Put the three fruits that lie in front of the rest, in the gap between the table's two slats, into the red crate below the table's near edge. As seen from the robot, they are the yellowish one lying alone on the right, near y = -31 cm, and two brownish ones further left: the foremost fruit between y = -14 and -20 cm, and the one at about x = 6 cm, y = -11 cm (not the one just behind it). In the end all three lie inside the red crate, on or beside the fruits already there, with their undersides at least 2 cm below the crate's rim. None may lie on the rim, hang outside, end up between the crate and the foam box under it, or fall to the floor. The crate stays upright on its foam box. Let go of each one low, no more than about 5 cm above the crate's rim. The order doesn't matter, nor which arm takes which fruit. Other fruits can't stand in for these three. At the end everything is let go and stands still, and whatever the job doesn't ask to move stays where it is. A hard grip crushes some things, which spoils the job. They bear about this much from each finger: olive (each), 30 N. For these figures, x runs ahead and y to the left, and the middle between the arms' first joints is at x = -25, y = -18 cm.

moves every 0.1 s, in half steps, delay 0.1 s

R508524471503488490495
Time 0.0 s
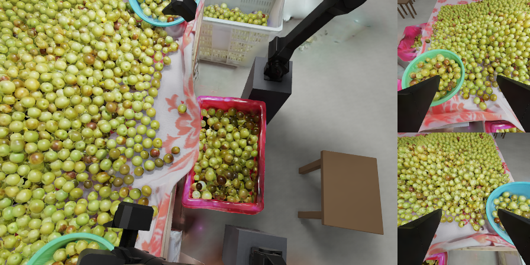C571 R483617385422562510513499599087 L459617232425564513518500598087

R515546441506476481500
R522572413507464470485
R527584400509458466487
R528594394509456463479
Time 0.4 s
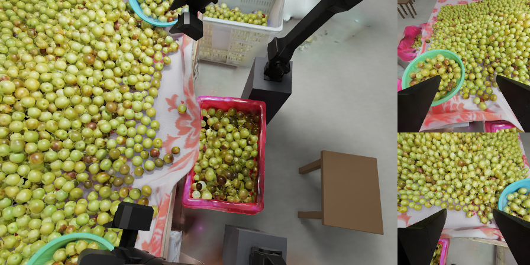C571 R487628372431573499494495600067 L459617232425564513518500598086

R526594395509456463489
R524596399508456464486
R522598400508454464500
R517600410508456464495
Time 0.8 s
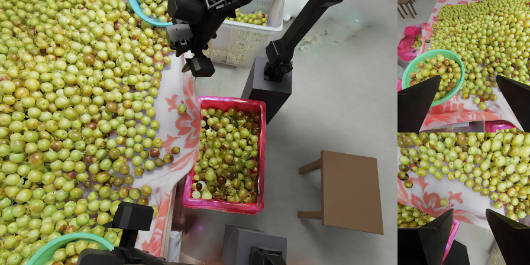C571 R492647351455588487462494592045 L459617232425564513518500598086

R511600419509458466500
R504576449506470475500
R498552474504480485500
R496522491501492494500
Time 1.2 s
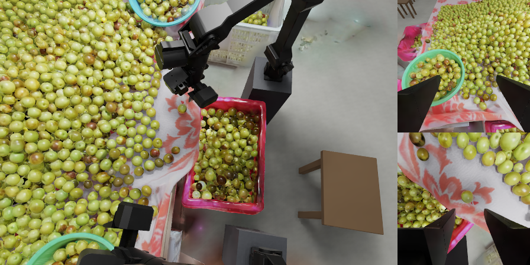C571 R494665338478596483439501579044 L459617232425564513518500598086

R499506496
hold
hold
hold
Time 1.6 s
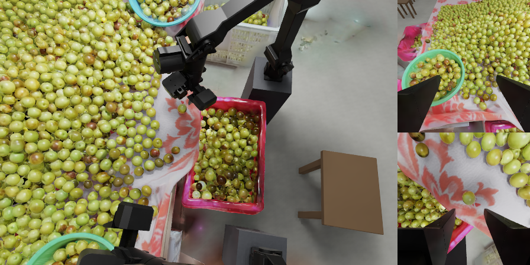C571 R494667337480597483437501578044 L459617232425564513518500598086

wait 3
R489528496
R481556492
R482568489
R486564491
R490546493
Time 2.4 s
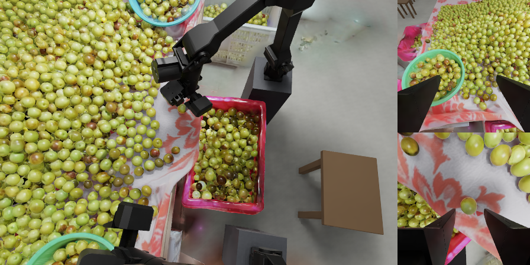C571 R491677336480596482437501578044 L459617232425564513518500598086

R494532495
R498516497500500500495
R500510500502500499495
R500504500500500500494
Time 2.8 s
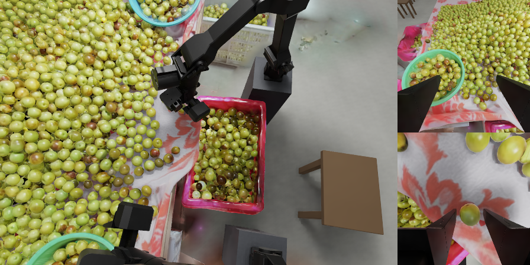C571 R490682335480596482437501578039 L459617232425564513518500598086

R499502498500500500494
R500502500499500498494
R500500500500500500494
R500488500500500500495
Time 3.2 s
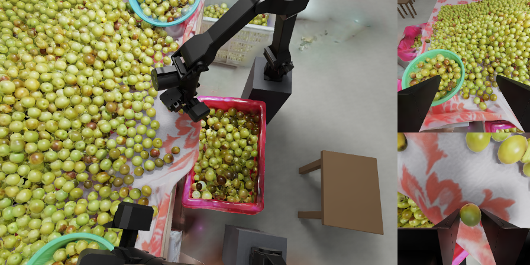C571 R490682335480596482437501578030 L459617232425564513518500598086

R500474500500500500494
R504454499500500500494
R509442498500500500495
R506462498500500500507
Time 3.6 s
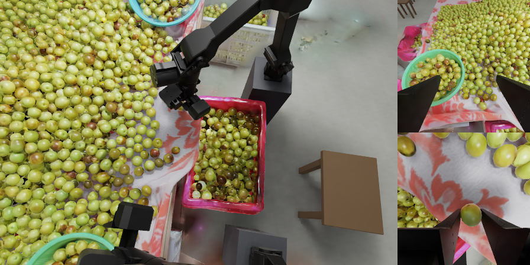C571 R490676334481597482437502578028 L459617232425564513518500598086

R502486499
hold
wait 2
R530496487
R564492475500502500500
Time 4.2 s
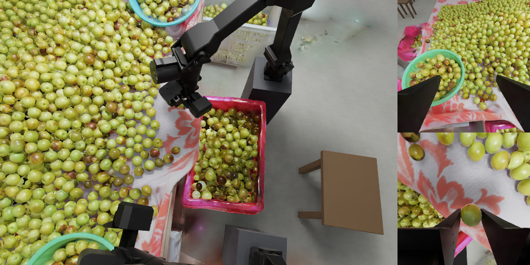C571 R492673334480596482437501578028 L459617232425564513518500598086

R598494461
R613502454500504500500
R616532455500506500500
R609552458
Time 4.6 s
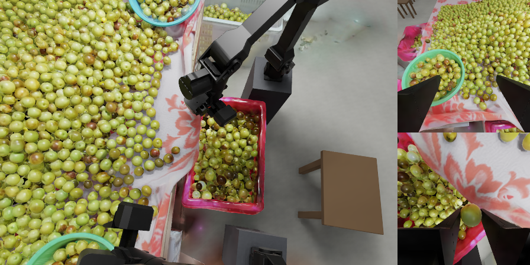C571 R511673326480597483439501579028 L459617232425564513518501598086

R583584467500504500500
R564604475500504500500
R538604487
R520594493500504500500
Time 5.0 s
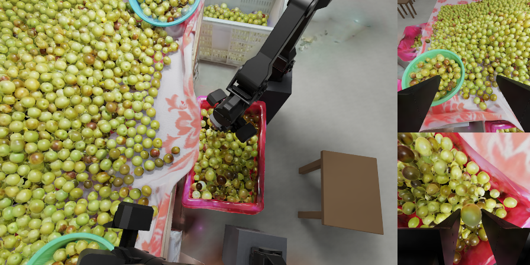C571 R527690320479596484441501581028 L459617232425564513518501598086

R505566496
R502544499
R500518500500500500517
R500506500500500500517
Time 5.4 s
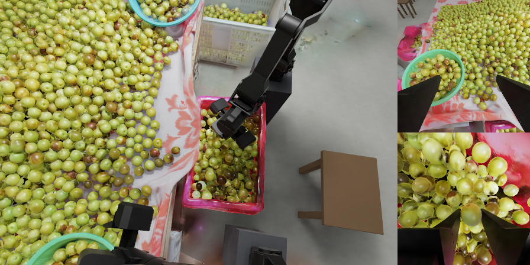C571 R529702319479596484443501582032 L459617232425564513518501598086

R501500502500500500509
hold
hold
hold
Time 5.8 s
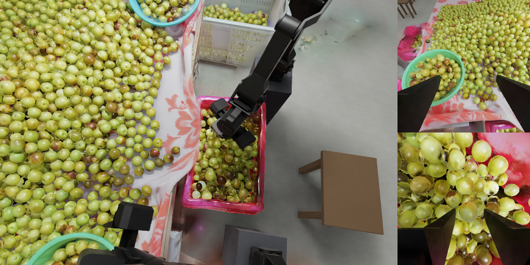C571 R529702319479596484443501582044 L459617232425564513518501598086

hold
R498468497
R497434492
R484404479500504500500
R476394471
R455398454
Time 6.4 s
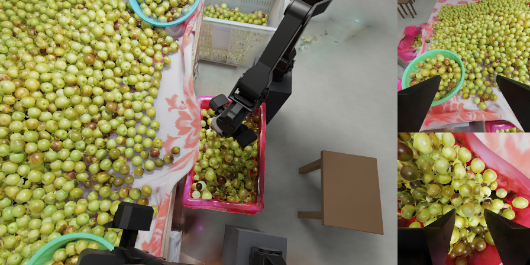C571 R527688317479597485444501583044 L459617232425564513518501598086

R441412445500504500500
R420434440
R408452441
R398472444500502500500
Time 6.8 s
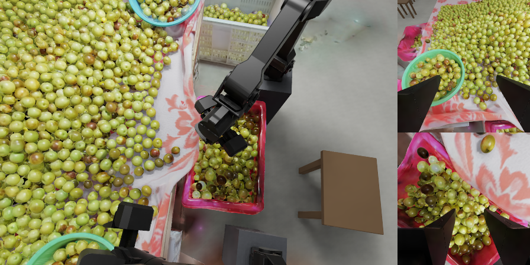C571 R513672306478596485446500584044 L459617232425564513518501598086

R393484448500504500500
R392496456
R394502462
R422506473499502498500
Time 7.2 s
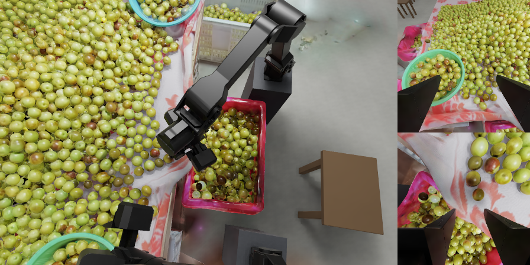C571 R491670296478596486448500585044 L459617232425564513518501598086

R450508483
R478504491
R494502499
hold
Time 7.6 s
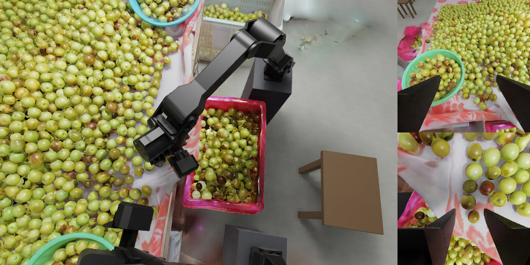C571 R482671293478597486448501586044 L459617232425564513518501598086

hold
hold
hold
R495520494
R490540490
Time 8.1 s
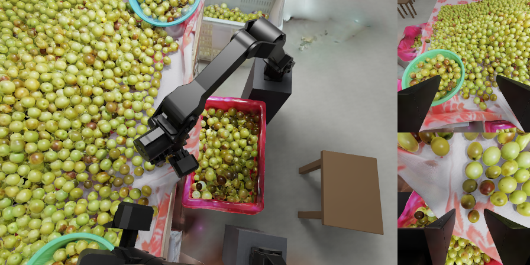C571 R482672293478597486448501586044 L459617232425564513518501598086

R490550493503500500500
R491546494
R492530496
R495520496
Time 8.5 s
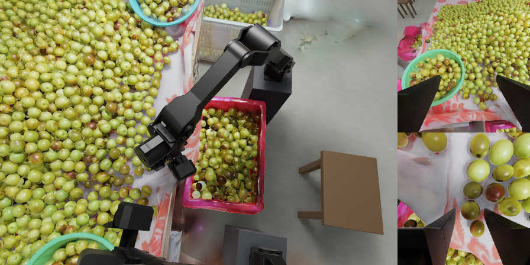C571 R481680291478597486448500585044 L459617232425564513518501598086

R497512500500500500495
R500508500500500500495
R500506500502500499494
R500504500500500497494
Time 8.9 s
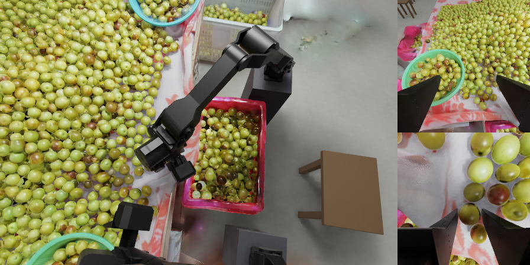C571 R480682291478597486448500585037 L459617232425564513518501598086

R500502500500500500494
R500500500500500500494
R500488500500500500495
R499474498500500500495
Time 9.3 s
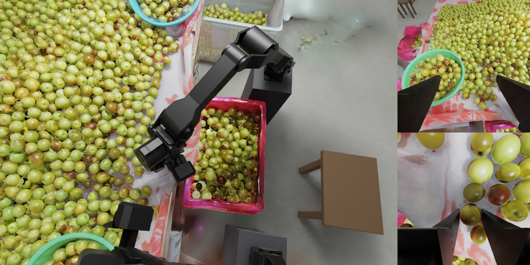C571 R480682291478597487448500585030 L459617232425564513518501598086

R504454499500500500507
R512442499
R509460498
R503488498
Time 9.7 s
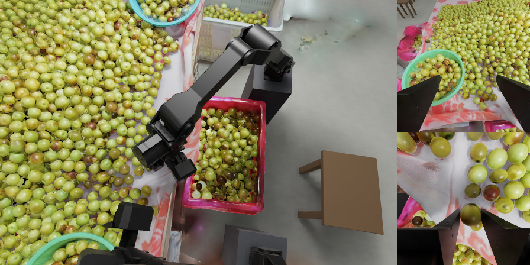C571 R481674291479597486447500585030 L459617232425564513518501598086

R498502501
hold
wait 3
R530496510
R557492519
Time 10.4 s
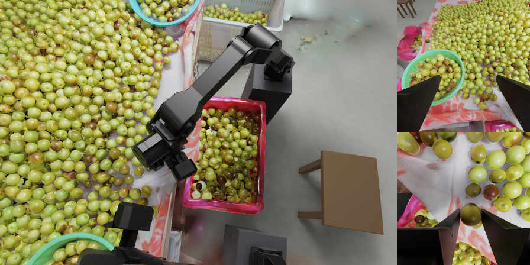C571 R482673291479597486448500585030 L459617232425564513518501598086

R589494528
R605496533
R611508537
R608518536
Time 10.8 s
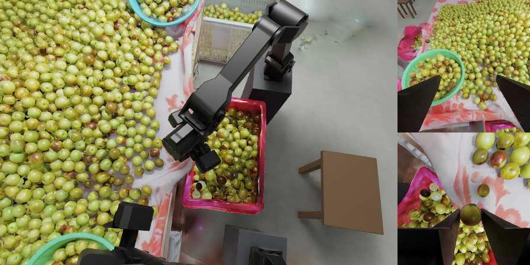C571 R500671297478597486448500585030 L459617232425564513518501598086

R601542534
R593560530
R574584522500502500500
R557598519
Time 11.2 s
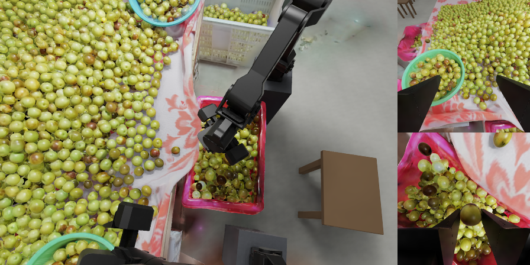C571 R519680303478597486448500585030 L459617232425564513518501598086

R533594510
R519586506
R507558502
R504540502
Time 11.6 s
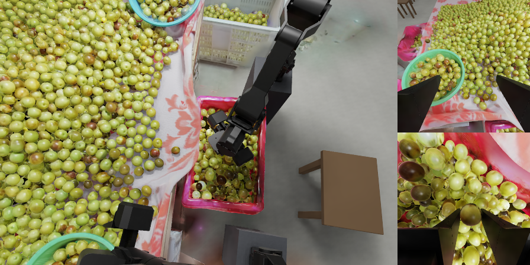C571 R526698305478596486449500586030 L459617232425564513518501598086

R503518500500500500514
R501506502500500500510
R501500502500500500505
hold
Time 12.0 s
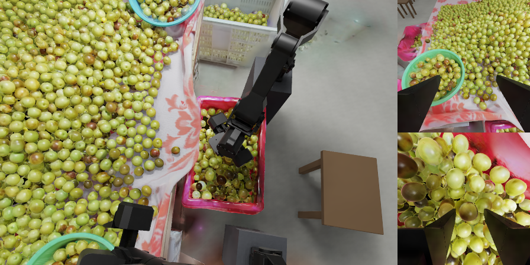C571 R526701305477596486449500586040 L459617232425564513518501598086

hold
hold
hold
hold
